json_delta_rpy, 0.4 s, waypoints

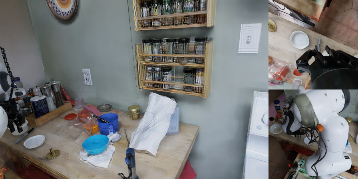R 262 365 64, 0 0 -100, -37 93 0, 41. Camera -84 -595 521, 78 52 -34, 53 -85 -9

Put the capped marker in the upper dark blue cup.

{"arm": {"position": {"x": -0.5, "y": 0.1, "z": -47.7}, "rotation": {"roll": -0.4, "pitch": 0.2, "yaw": -0.6}, "grip": 0.41}}
